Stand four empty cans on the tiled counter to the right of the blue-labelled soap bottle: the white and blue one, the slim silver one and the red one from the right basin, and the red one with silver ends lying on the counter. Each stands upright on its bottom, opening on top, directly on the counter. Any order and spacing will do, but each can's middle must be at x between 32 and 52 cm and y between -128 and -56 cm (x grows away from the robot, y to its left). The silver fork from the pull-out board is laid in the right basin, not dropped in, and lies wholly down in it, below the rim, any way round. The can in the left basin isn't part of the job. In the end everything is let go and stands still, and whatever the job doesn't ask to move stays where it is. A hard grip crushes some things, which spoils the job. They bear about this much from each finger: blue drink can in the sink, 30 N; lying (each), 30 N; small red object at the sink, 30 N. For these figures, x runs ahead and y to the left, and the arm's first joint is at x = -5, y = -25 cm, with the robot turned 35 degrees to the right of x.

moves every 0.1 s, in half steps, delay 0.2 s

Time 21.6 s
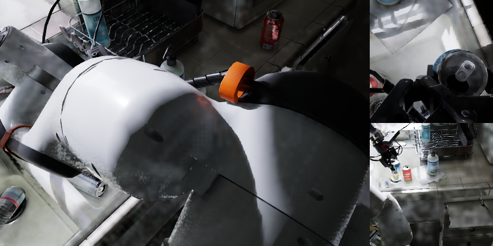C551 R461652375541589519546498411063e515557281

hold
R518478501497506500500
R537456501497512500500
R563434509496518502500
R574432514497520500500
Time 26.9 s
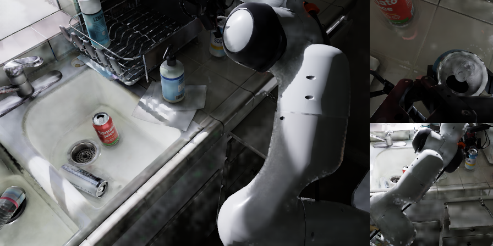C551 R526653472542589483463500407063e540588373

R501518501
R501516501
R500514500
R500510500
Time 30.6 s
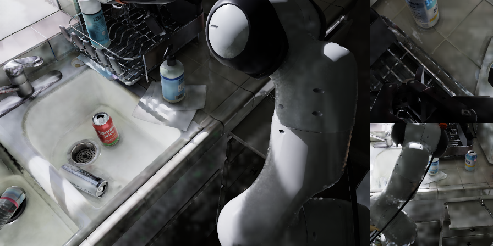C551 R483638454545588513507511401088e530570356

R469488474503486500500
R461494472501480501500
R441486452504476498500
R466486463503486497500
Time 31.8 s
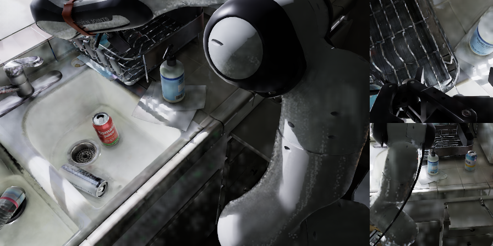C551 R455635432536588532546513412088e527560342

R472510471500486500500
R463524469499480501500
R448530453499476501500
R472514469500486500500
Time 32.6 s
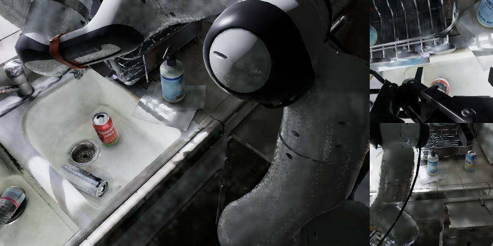C551 R440644418526589538567512426088e526558337

R482532487500486503500
R478544485497480503500
R469566477496476504500
R482542487500486503500
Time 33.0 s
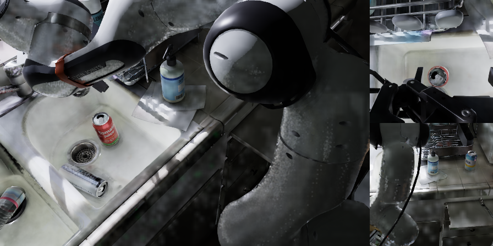C551 R434653413518590540575513436088e526558337

R484536494500488503500
R483548489499482504500
R478566485497480506500
R486546495499486504500
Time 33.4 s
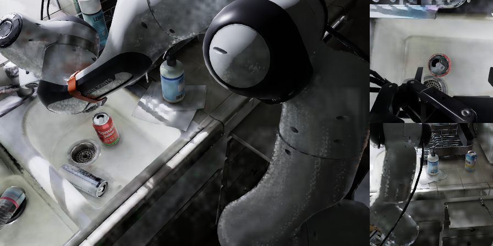C551 R430663409511591540582514445088e526560340

R489528498500494500500
R488528495501496499500
R488532495500496500500
R490526499
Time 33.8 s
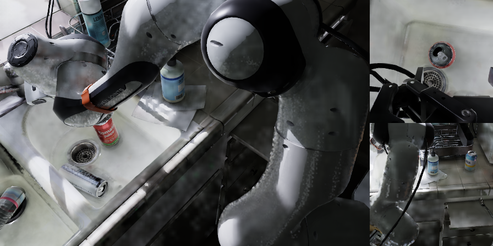C551 R428672407507592540586515450088e525562344

R493516502
R493514499503498500500
R493512499
R494512500501498501500
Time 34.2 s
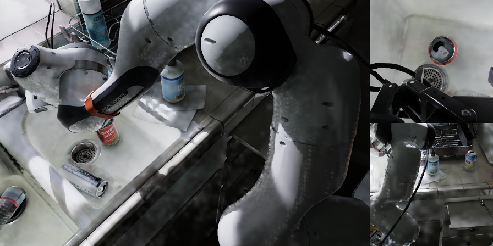C551 R427677407506592540586515452088e524564347

R494514500
R494514500500498500500
R496508502
R496500502
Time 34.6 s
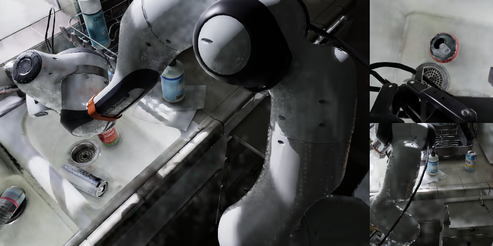C551 R426680406505592540587516452088e523565348

R497496503
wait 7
R505518518496504496500
R513536536491508489500
R505556548488508486500
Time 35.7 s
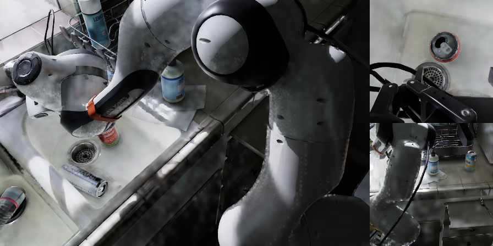C551 R426680408507592540586515452088e522568351

R496558545489506485500
R494538530494504489500
R495536523497502492500
R499542521
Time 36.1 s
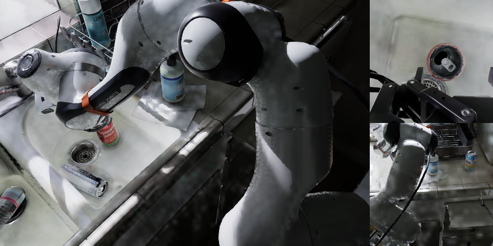C551 R427692416518593532585502447088e517577359

R502560518
R501562514
R503542508
R499528504
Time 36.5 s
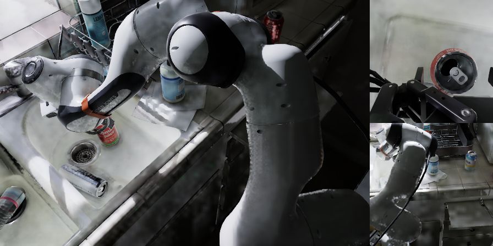C551 R428703420519593532585500447088e514583363

R499512501500500500475
R499508501500500500475
R499504501500500500479
R499504501500500500489
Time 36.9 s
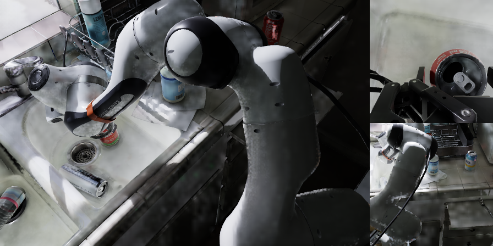C551 R429706420520593532585500447074e513585364

R499486499
R500468500
R501432496
R505412491
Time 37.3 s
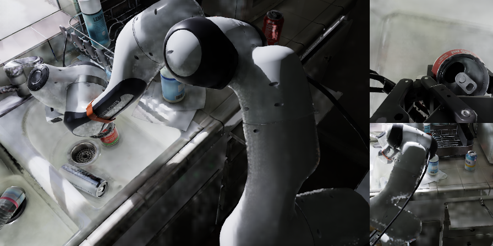C551 R428703421520593532585501447063e514583362

R509400484497504500500
R510400480497506500500
R513400477497506500500
R516400474497506500500
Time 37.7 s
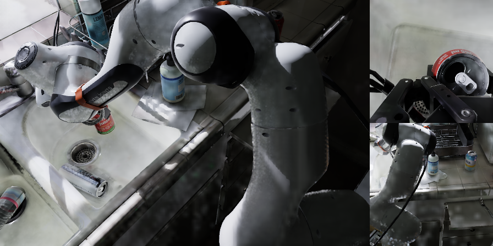C551 R429683419520593532584500445063e517574356

R520400472497506500500
R520402472499506501500
R522410474499506501500
R523416478497506500500
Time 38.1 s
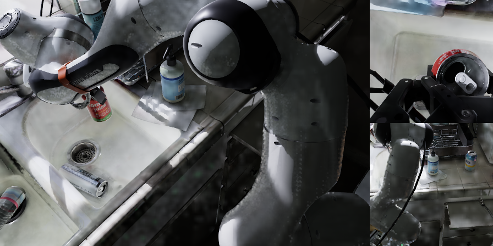C551 R432662414521593531581501441063e521565346

R514454488
R504488496
R500512500
R499506501
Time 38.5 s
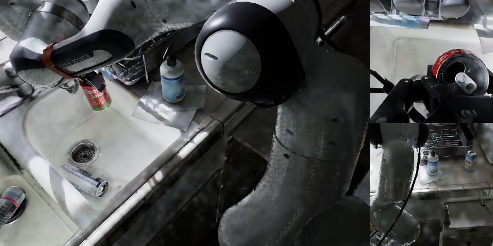C551 R435650411522593529579500439063e524559338

hold
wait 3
R508472497
R517444491499502501500
R531408487499506501500
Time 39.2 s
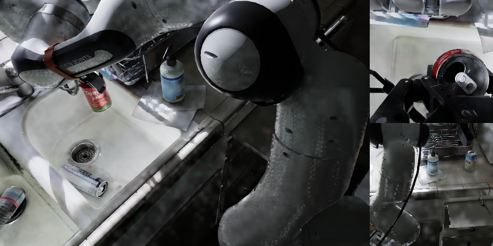C551 R435650411522593529579500439063e524558336

R536396490499506501500
R543394504497506500500
R547398514497506500500
R554408530497506500500
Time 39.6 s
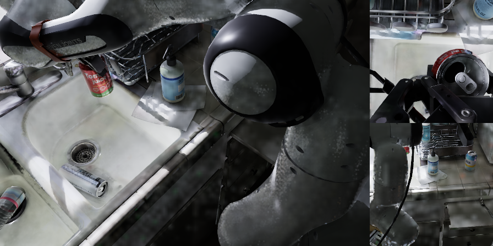C551 R442629411522593529577502436063e527554326

R558416543497506500500
R554444547497506500500
R546464548
R540476545497504500500
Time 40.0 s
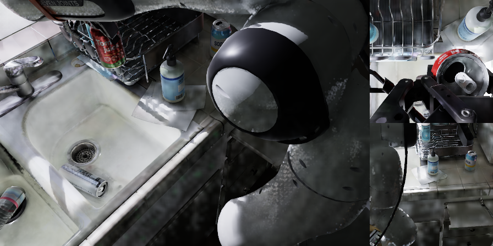C551 R454612419523593527573501432063e528553322

R527482530
R531490534
R539498541500502500500
R552496556499504501500
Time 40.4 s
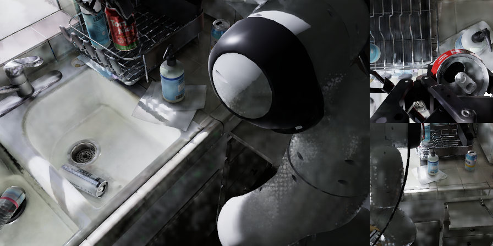C551 R461608426524594525572500430063e530553325

R531498537
R528508531499502501500
R538514535
R554520550500504500500
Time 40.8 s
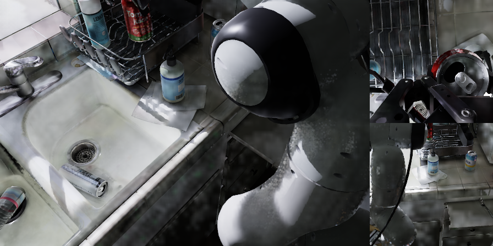C551 R469609435524594524570500429063e531554329

R535516535
R529520527500502500500
R538524527
R555536537500504500500
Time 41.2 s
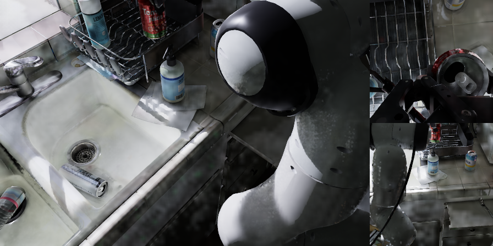C551 R477612443524594523568501427063e533554331

R535526527
R529526519499502501500
R539534517
R555550523499504501500
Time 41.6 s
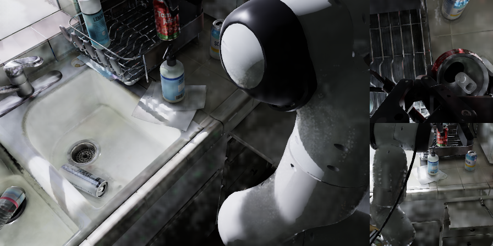C551 R486618448525594523566500425063e535555332

R535536516
R526532507
R536540506500502500500
R551556509500504500500
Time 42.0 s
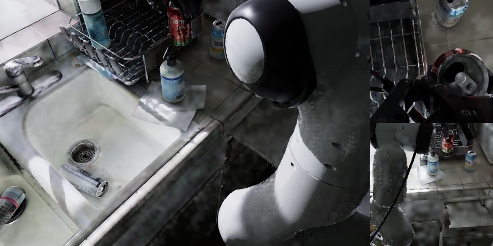C551 R496627452525594521564500424063e537555332

R533538509
R527534500500502500500
R534542496
R548560498
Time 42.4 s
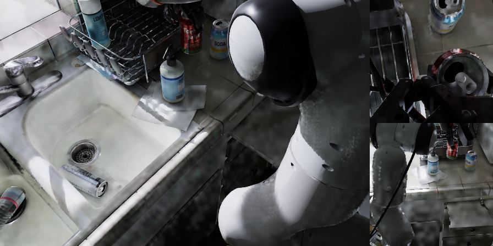C551 R504636453526594520563500422063e538554332

R531540499501500501500
R521532495
R519532491
R524542492
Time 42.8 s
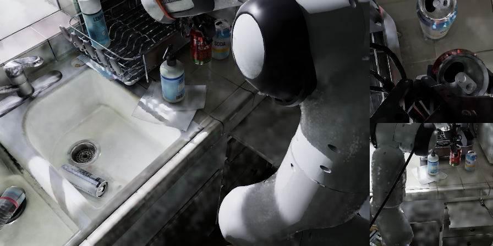C551 R510644452526594521562500422063e539554331

R521534498500502500500
R507514498
R500514500
R499516501
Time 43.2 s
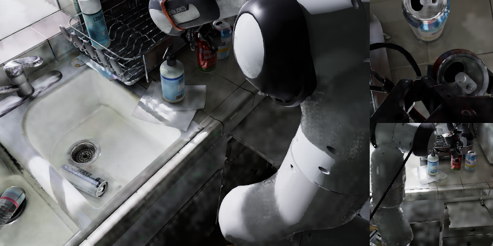C551 R514651451526595520561500421063e540554331

R501520501
R501518501
R500514500
R499516501
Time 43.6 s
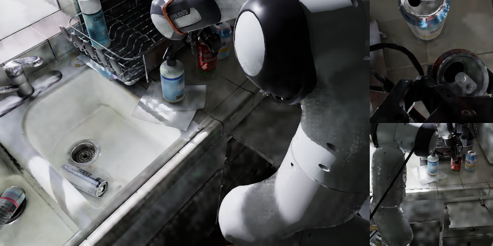C551 R514654451526595520561500421063e540554332

R500516503
R500512503
R499504501
hold
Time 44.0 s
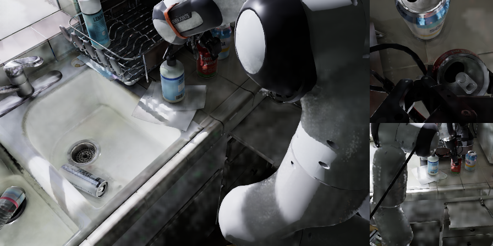C551 R514657451526595520561500421063e540555333

hold
hold
hold
hold
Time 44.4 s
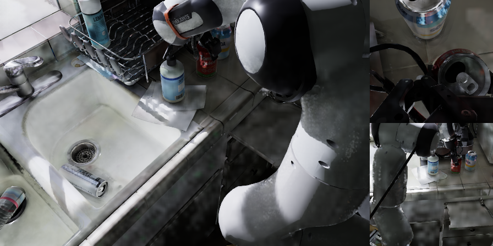C551 R514657451526595520561500421063e540555333

hold
R500500500500500500525
R500498500500500500525
R499482499500500500521
R496466496500500500512
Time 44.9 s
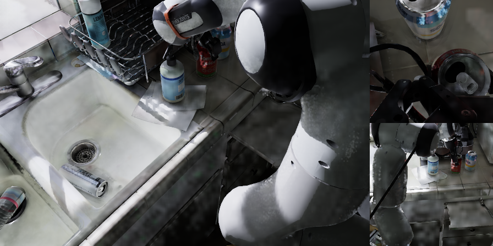C551 R514657451526595520561500421076e540554332

R490440488
R485428481
R470416464496506504500
R461412451493514507500
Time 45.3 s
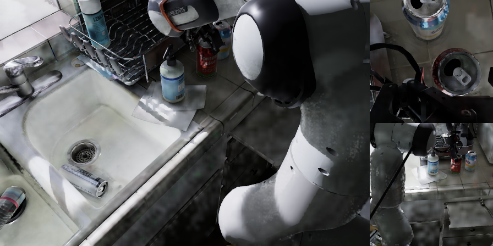C551 R512646450526594521561501421088e538553328

R446418437491520510500
R440426432492526512500
R442454439492522512500
R451470447492518509500
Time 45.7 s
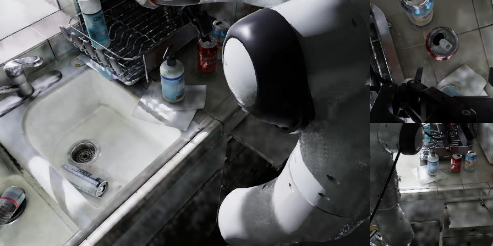C551 R502629438521597513549501413088e535551320

R455480451493518507500
R469484469496512504500
R465490465496510504500
R457500458493516507500
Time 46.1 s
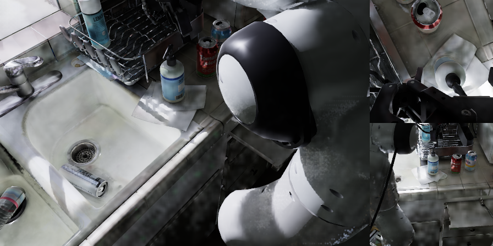C551 R492623428518598507539499408088e533551316

R444500449492518509500
R463496463495512506500
R467504467495512506500
R457516464493516507500
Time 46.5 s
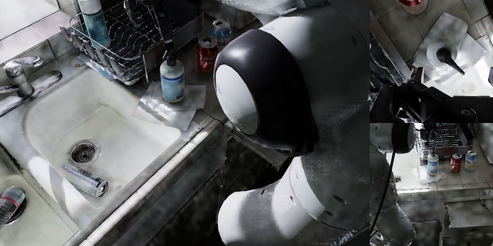C551 R483623420513599501529497404088e532550315

R443520453493518507500
R460514466496512504500
R466518472496512504500
R458528469495516509500
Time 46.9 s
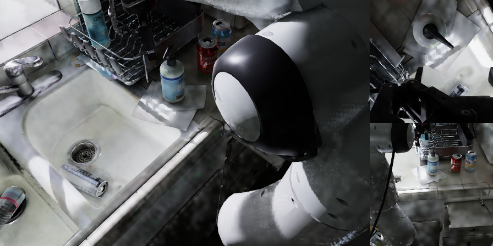C551 R474626412509600496519494402088e532550314

R443538461493518510500
R464526475496512504500
R467528480496512504500
R458536478493516507500
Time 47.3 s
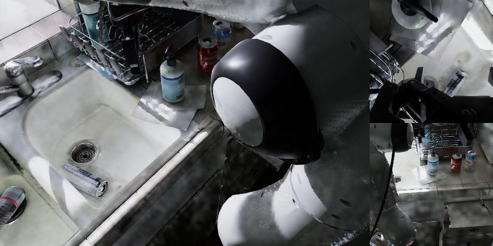C551 R466632406503600491508491401088e531550314

R446548470492518509500
R467532480495512506500
R467532483495512506500
R461540480493518507500
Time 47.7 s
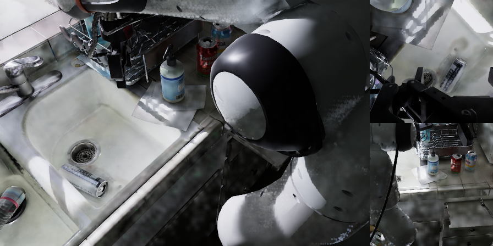C551 R457639401497599486498486401088e531551317

R449556475493518507500
R468538484496512504500
R470534486495512506500
R464542486493518507500
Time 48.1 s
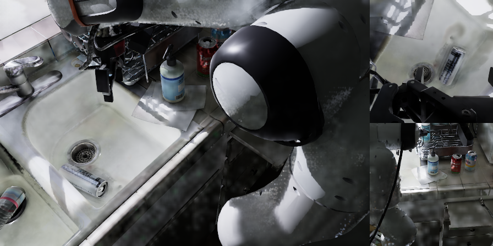C551 R450648397492598483487482403088e530552321

R452562481492520509500
R467542489495512506500
R470536491495512506500
R466542490493518505500
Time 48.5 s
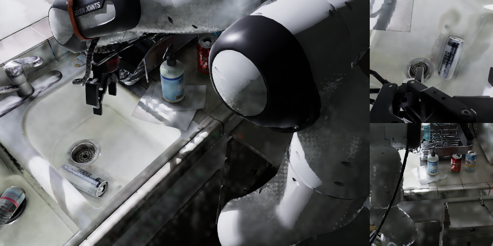C551 R442657394485597479477476406088e530553326

R454562485490520507500
R470544491495514506500
R474536495496512504500
R467542491495516506500
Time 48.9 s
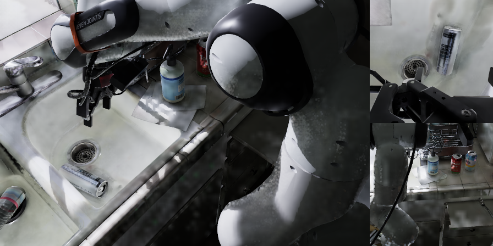C551 R435667392478595476467469411088e529556334

R457560488493518507500
R472548496495512506500
R479530497497506503500
R479522497499504501500
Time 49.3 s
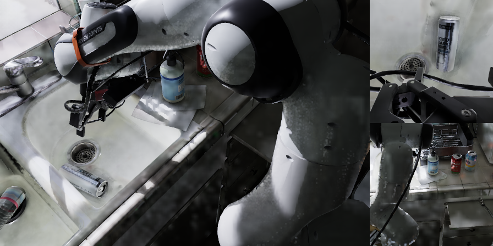C551 R429677390472592474459464416088e528559340

R479530497500504500500
R484526499
R489518500500502500500
R490512499
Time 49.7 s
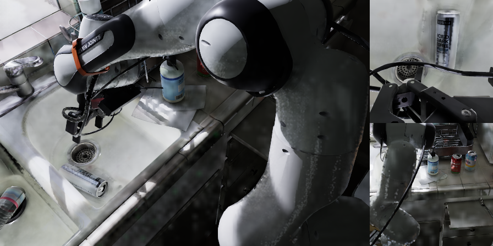C551 R425682389471592474457463417088e526562344

R492512500499502501500
R492512500
R492512500500502500500
R490512499501502501500
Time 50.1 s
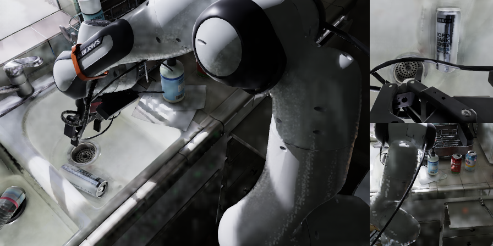C551 R423684389471592473457462418088e525564346

R492508500
hold
hold
hold
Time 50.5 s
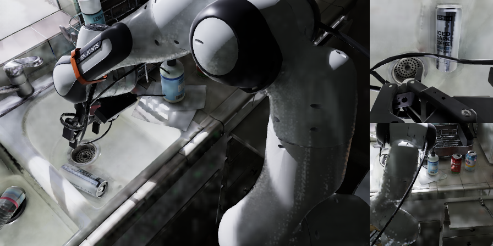C551 R422686389470592474456463418088e524565347

hold
R501516482501500499492
R500532462501500499492
R498548449503500497494
R499552453
R503548462
